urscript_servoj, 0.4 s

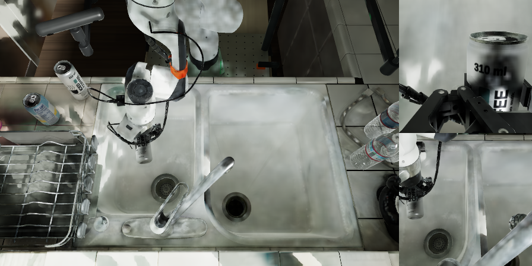R joints -15 5 -17 -157 -31 166 -16, 343 -220 -108, 0 -19 -98, -23 96 -19, 54. Camera 736 23 839, -41 -2 -91, -5 100 0
servoj([-0.2607, 0.0854, -0.3050, -2.7407, -0.5374, 2.8952, -0.2810])
rq_move(98)

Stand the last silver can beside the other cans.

servoj([-0.2092, -0.1281, -0.2849, -2.6868, -0.6994, 2.5096, -0.3248])
rq_move(101)
